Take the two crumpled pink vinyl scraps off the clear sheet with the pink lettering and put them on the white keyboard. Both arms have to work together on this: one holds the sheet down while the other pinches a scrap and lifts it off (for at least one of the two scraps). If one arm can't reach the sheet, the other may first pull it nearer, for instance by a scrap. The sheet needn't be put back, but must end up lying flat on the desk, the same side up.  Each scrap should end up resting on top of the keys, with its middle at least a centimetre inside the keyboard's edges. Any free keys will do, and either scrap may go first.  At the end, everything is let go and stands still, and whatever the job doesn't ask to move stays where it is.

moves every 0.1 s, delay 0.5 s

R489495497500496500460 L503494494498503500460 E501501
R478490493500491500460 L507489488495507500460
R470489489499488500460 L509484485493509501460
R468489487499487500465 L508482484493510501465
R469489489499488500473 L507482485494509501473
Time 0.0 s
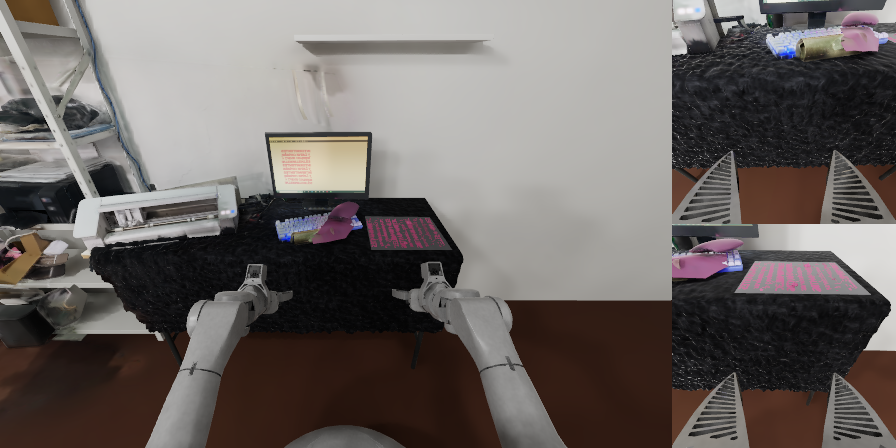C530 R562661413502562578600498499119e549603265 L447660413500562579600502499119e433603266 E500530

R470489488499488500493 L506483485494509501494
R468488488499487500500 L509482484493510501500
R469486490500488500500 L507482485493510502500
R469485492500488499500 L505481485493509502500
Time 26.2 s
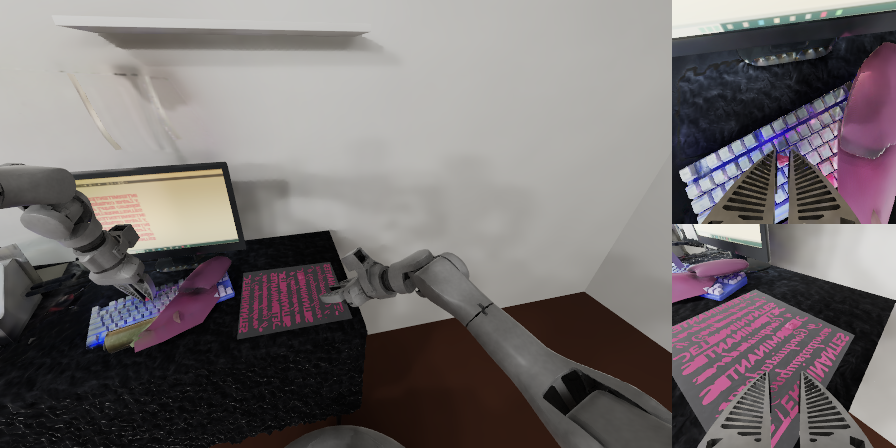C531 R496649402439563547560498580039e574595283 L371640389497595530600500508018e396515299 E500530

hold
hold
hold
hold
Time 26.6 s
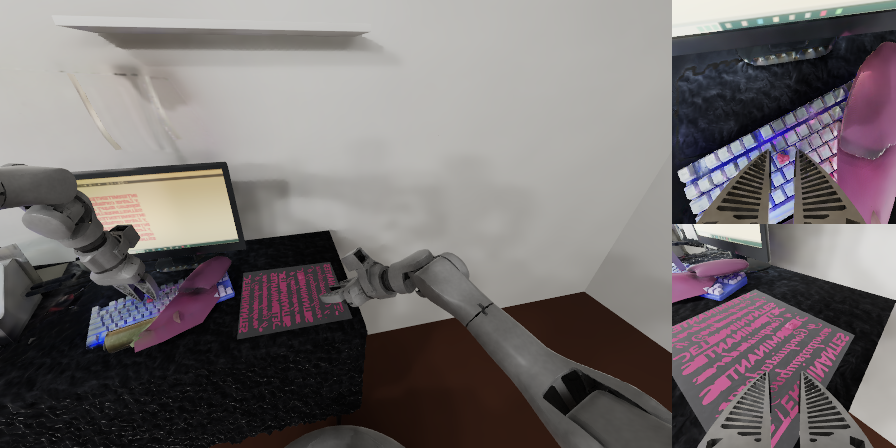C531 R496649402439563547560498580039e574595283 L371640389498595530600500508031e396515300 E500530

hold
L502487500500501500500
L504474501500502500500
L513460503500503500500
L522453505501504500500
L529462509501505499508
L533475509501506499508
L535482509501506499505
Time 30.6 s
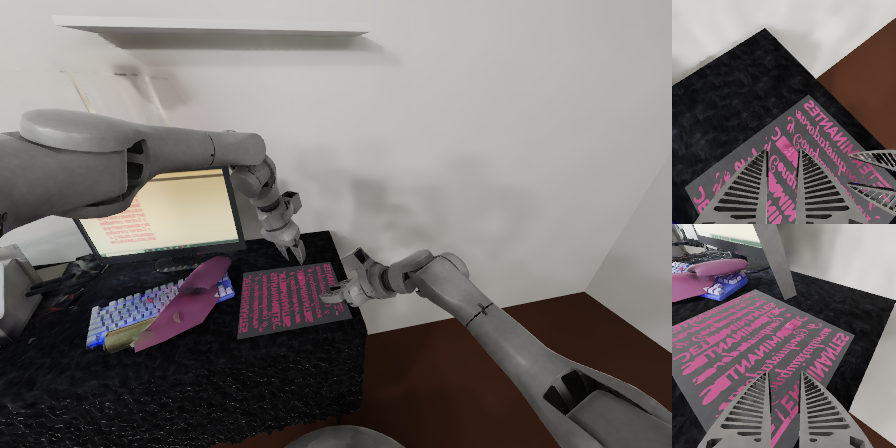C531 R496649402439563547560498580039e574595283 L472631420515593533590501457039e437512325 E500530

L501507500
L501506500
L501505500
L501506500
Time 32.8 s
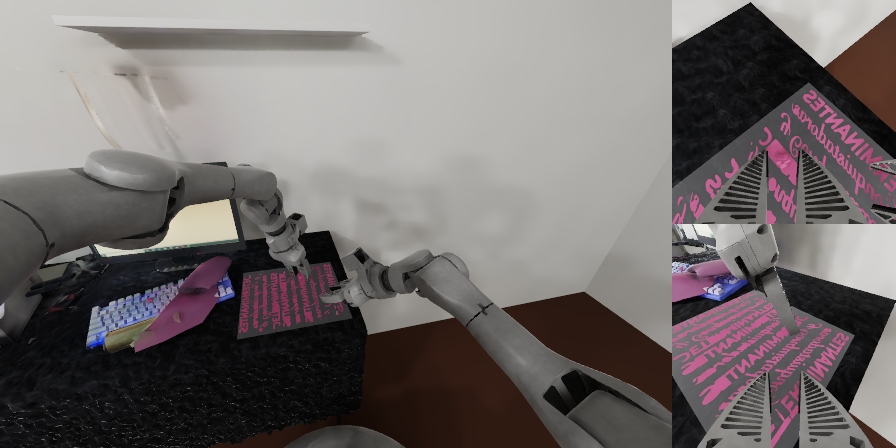C531 R496649402439563547560498580039e574595283 L475648421517593533589500454038e445523327 E500530

L499501499499499500495
L499501499500499500495e498501500
L499501498500500500495
L499500498499500500495
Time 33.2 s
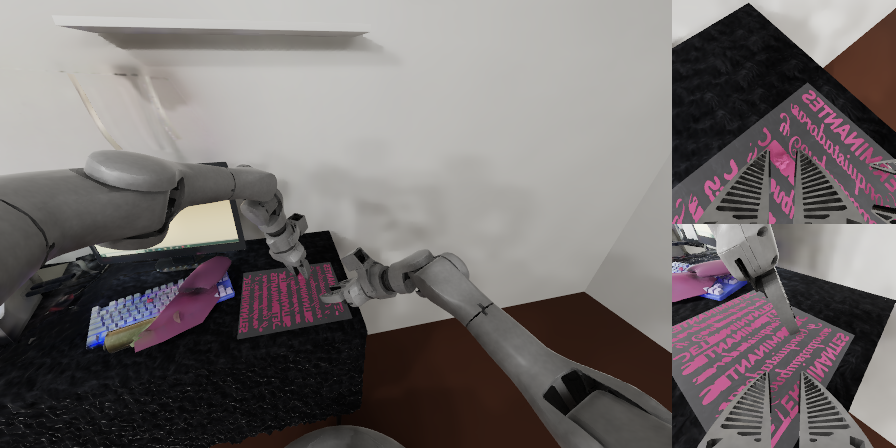C530 R496649402439563547560498580039e574595283 L475648421517593533589500454031e445523327 E500530

L499500498499500500495
L500500498499500500495
L500501498499500500495
L500501498500500500495
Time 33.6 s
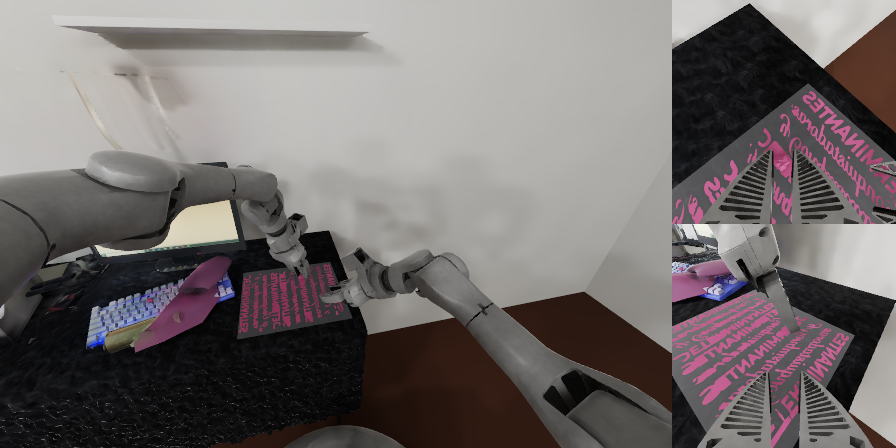C530 R496649402439563547560498580039e574595283 L475648421517592534589500454024e445523327 E500530

L501501499500500500508
L501496499
L501492499
L501486499
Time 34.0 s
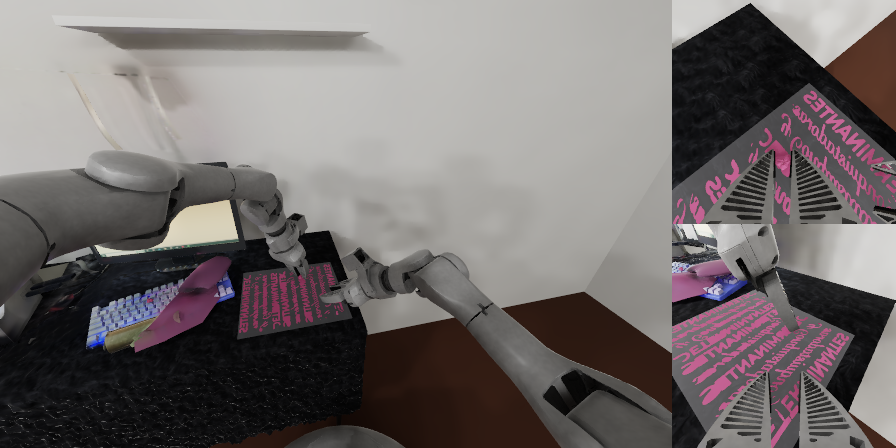C530 R496649402439563547560498580039e574595283 L475648422517593533589500454020e445523327 E500530

L501481500
L499477503
L499476504
L499484504
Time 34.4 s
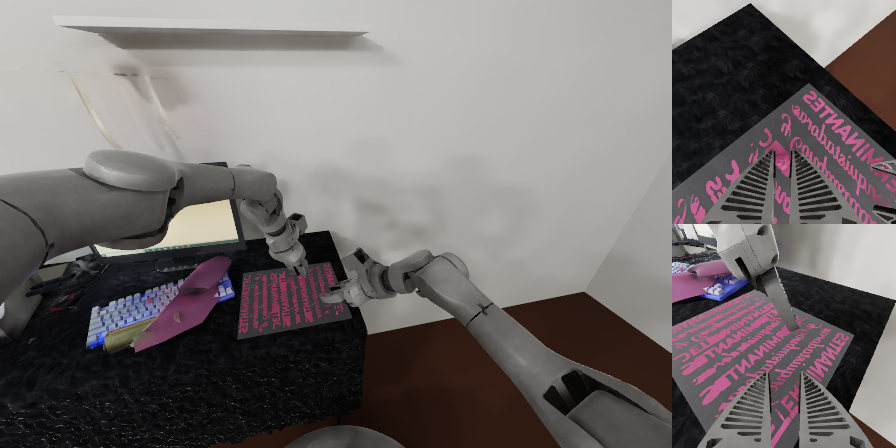C530 R496649402439563547560498580039e574595283 L474647421517593533589500454020e444522327 E500530

L499492504
L500497502
L500498502
L500498502
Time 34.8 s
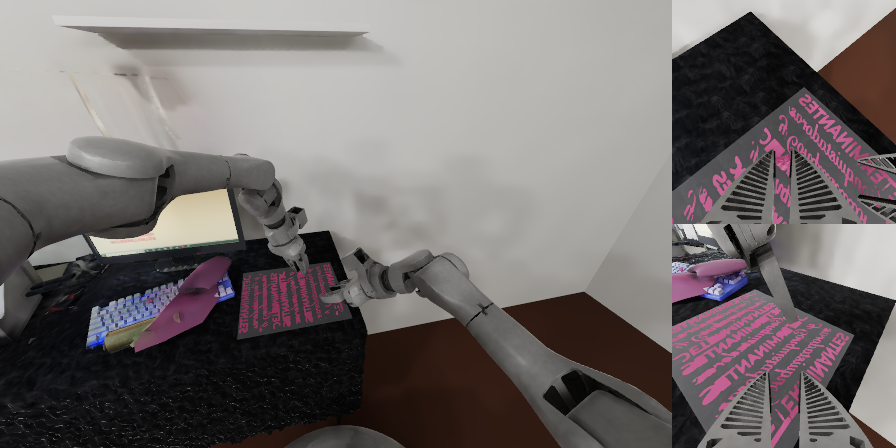C530 R496649402439563547560498580039e574595283 L475641420517593532589500454020e442519326 E500530

L500499502
hold
hold
hold
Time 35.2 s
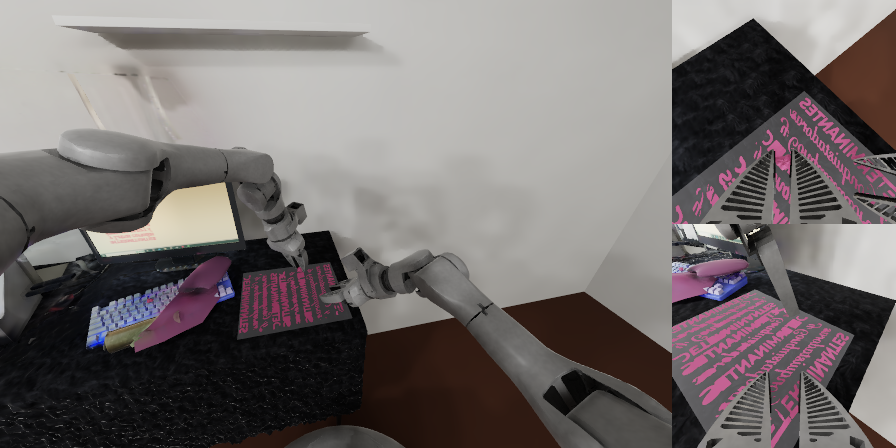C530 R496649402439563547560498580039e574595283 L475639421517593533589500454020e441517326 E500530

hold
L497486499
L493473497500498500500
L479462492499496500500
L467458488499495500500
L462469487500494500500
L462481487500494501500
L462489485499494501500
L476493490499496500500
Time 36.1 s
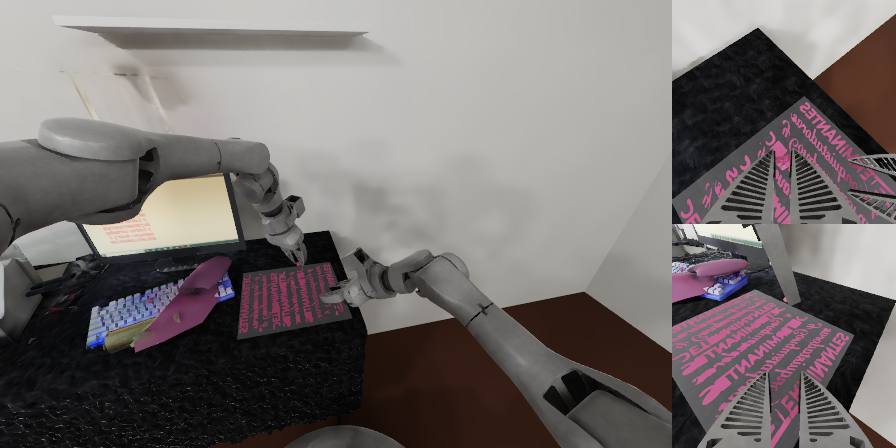C530 R496649402439563547560498580039e574595283 L473632420517593534590500456020e437513325 E500530

L476497490500497500500
L471499487500496500500
L464499486500495500500
L475500491500497500500
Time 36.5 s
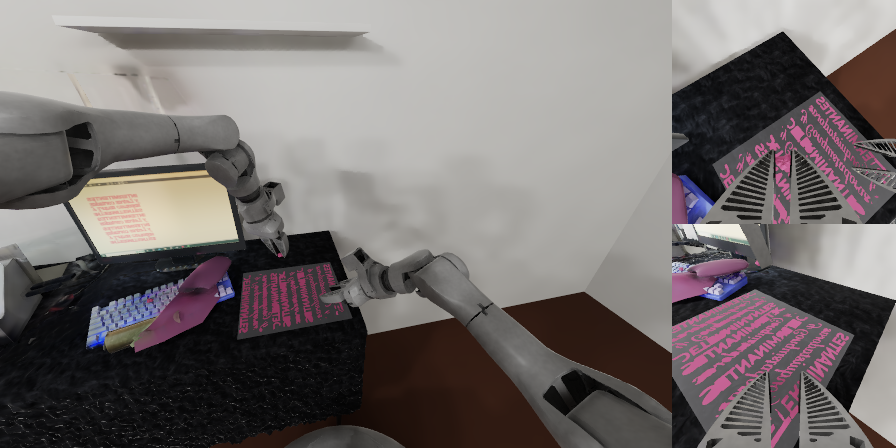C530 R496649402439563547560498580039e574595283 L460621416514593535593500463020e424506319 E500530

L475501491499497500500
L469501488499496500500
L462502485500495500500e476504482
L474502488500497501500
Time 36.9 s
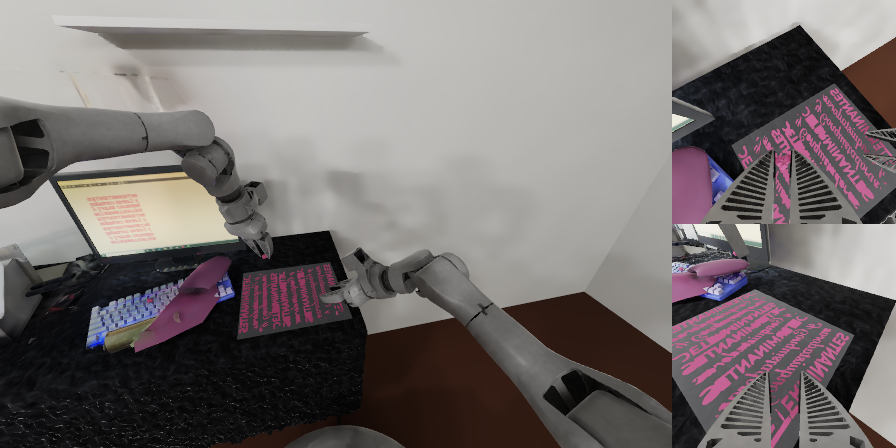C530 R496649402439563547560498580039e574595283 L447619411512593535595500468020e414505314 E500530

L474503488499497501500
L469503486499497500500
L462502484499496500500
L475502487499497500500
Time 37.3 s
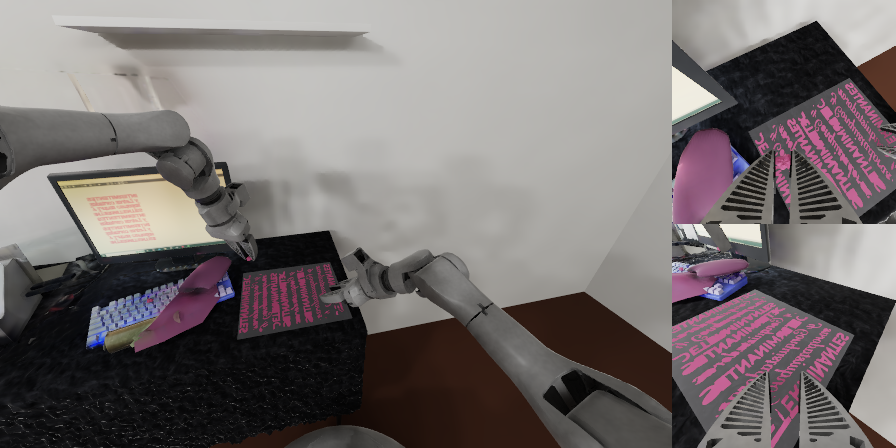C530 R496649402439563547560498580039e574595283 L439619408511593536596499473020e408505310 E500530

L476502488499497500500
L470502485499496501500
L462502483499495501500
L475502488499497501500
